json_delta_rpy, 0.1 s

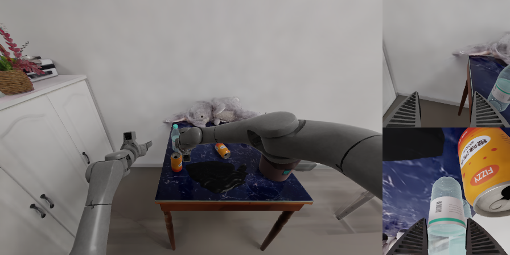R 745 82 104, 70 11 -71, -15 99 1, 68. L 685 314 171, 88 9 -46, 14 -99 9, 92. Base. Camera 48 28 696, 84 0 -54, 0 -100 0

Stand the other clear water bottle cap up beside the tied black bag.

{"right": {"position": {"x": 0.2, "y": 0.6, "z": 0.5}, "grip": 0.53}, "left": {"grip": 0.77}}
